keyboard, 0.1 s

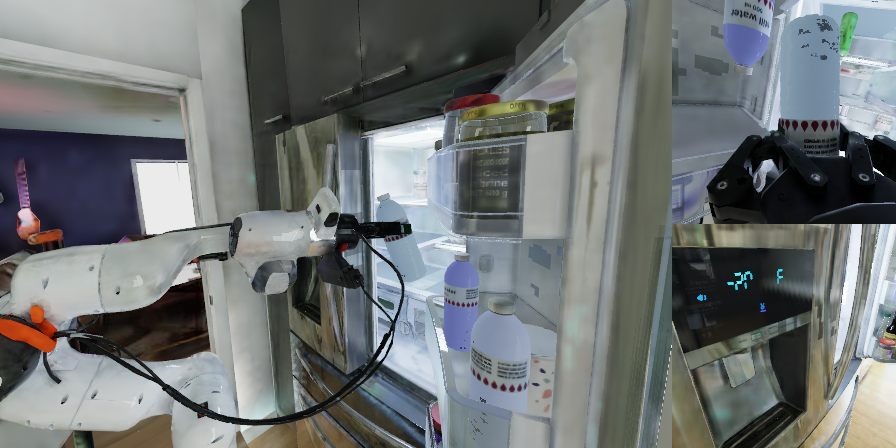R 134 109 604, 92 6 39, -40 20 90, 59. Camera 661, -1 15 99, 100 4 0

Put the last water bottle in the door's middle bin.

> a1 s9 l1 x39
